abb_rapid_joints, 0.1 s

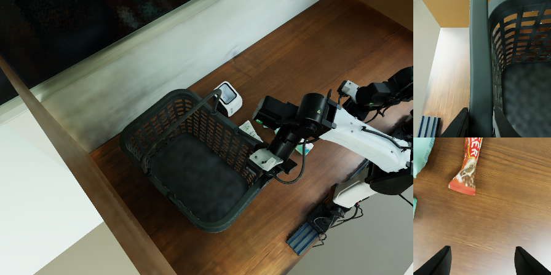R joints 58 85 68 -55 20 44, 217 -2 164, 45 9 -89, 20 -98 1, 48. L joints 26 89 104 -92 -42 -62, 200 479 325, -16 67 -72, 99 11 -11, 20. Camera 121 720 1011, 35 -28 -89, -64 -77 -1
T_ROB_R: MoveAbsJ [58.2,84.8,67.7,-54.9,20.2,44.1], vmax, fine, tool0;
T_ROB_R: g_MoveTo 48.2;
T_ROB_L: MoveAbsJ [25.9,89.2,104.1,-92.2,-42.3,-62.3], vmax, fine, tool0;
T_ROB_L: g_MoveTo 20.0;

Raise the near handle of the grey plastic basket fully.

T_ROB_R: g_MoveTo 48.7;
T_ROB_L: MoveAbsJ [25.6,89.2,104.3,-91.1,-42.9,-62.6], vmax, fine, tool0;
T_ROB_L: g_MoveTo 16.1;
